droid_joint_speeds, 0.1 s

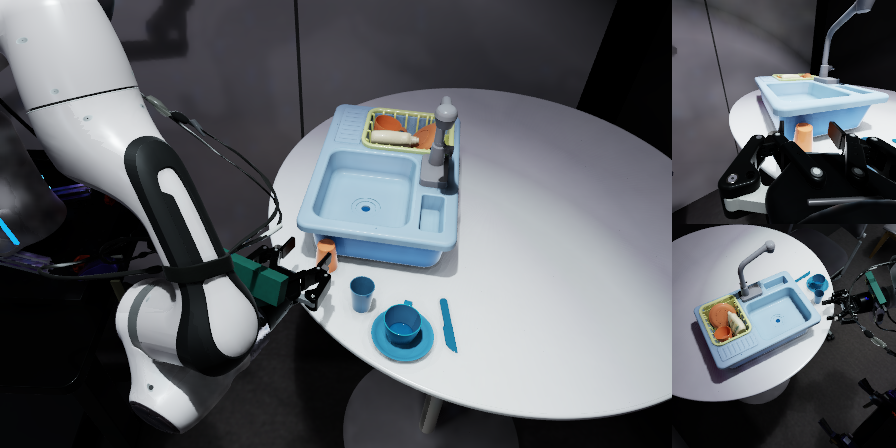R joints -28 49 -17 -106 85 80 26, 555 -160 78, 50 86 -10, 86 -51 -1, 66. Camera 589 -720 686, 1 72 -70, 100 -2 0

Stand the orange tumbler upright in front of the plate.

[0.03, 0.13, 0.09, 0.09, 0.09, 0.09, -0.03, 0.25]
